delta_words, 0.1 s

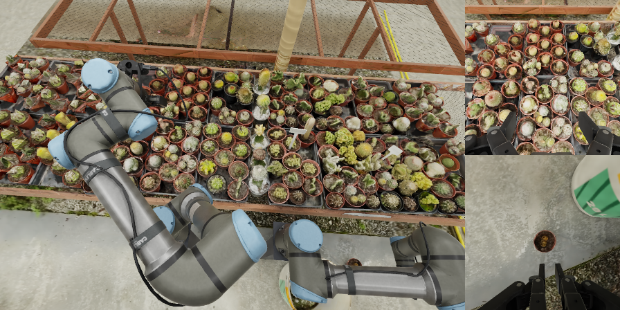R 896 1404 -22, -11 99 7, -91 -13 39, 18. L -286 634 532, 3 87 49, 100 0 -6, 88. Camera 1767, 2 89 46, 100 -2 0

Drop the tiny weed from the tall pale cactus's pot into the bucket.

R left 3 up 68 away 1 tipnear 1 ccw 9 tipright 1 open 1
